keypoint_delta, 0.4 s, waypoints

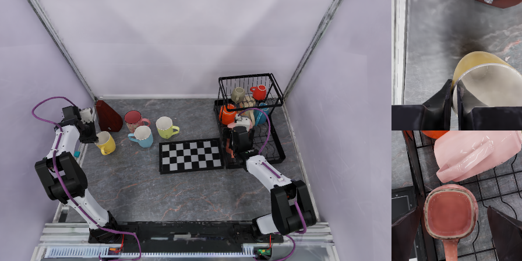R 191 872 494, 7 57 82, 100 0 -8, 87. L -493 890 502, -7 89 45, 98 -4 22, 6. Camera 981, 0 85 53, 100 0 0

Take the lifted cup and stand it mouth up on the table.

R499504508496501498497501502 L499501505513497508483498501
